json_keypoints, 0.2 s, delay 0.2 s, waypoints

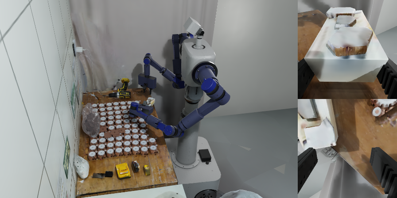R 324 -197 110, -1 0 -100, 79 -61 -1, 51. L 335 -96 43, -46 -82 -35, -87 50 -1, 51. Camera 515 1619 1291, -9 -82 -56, -99 11 0
{"right": {"points": [325.1, -197.5, 230.0, 295.8, -175.3, 110.3, 352.2, -218.7, 109.6]}, "left": {"points": [390.0, 1.6, 84.9, 303.6, -78.7, 43.1, 365.6, -114.1, 43.7]}}

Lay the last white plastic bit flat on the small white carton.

{"right": {"points": [338.1, -215.5, 253.8, 303.6, -188.1, 134.1, 371.1, -241.5, 133.4]}, "left": {"points": [389.2, 2.1, 84.5, 320.3, -88.4, 43.2, 347.8, -104.0, 43.5]}}
